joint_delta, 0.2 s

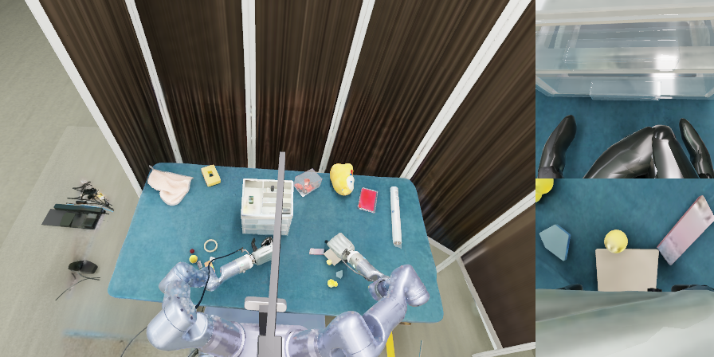R joints 37 -83 0 -66 -92 45 -19, 423 -281 29, -1 -1 -100, 73 68 -1, 90, tips -11 80 132, -18 154 138, -23 80 86, -37 79 75, -49 78 59. L joints -49 -118 -4 -42 103 56 77, 440 36 48, 71 12 -69, 11 -99 -6, 91, tips 31 75 131, 42 152 135, 40 80 83, 47 80 63, 64 78 56. Camera -137 0 1352, 57 4 -82, 9 -100 2

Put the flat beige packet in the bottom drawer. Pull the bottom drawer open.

R498483497520495505507497t500499501 L500500500500500500500498t500500500i500500500
